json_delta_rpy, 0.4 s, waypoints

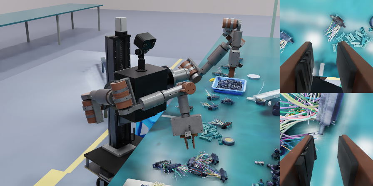R 617 -215 73, 29 -4 -96, -77 -60 -21, 23. L 521 280 304, -3 -6 -100, 56 -83 3, 23. Base. Camera 1448 -1394 861, -66 67 -34, 71 71 0

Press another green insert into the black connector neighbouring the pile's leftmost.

{"right": {"position": {"x": 14.3, "y": 8.3, "z": -18.1}, "rotation": {"roll": 0.6, "pitch": -0.3, "yaw": -11.9}, "grip": 0.31}, "left": {"position": {"x": 0.1, "y": 0.2, "z": -0.2}, "rotation": {"roll": -0.1, "pitch": 0.1, "yaw": 0.0}}}
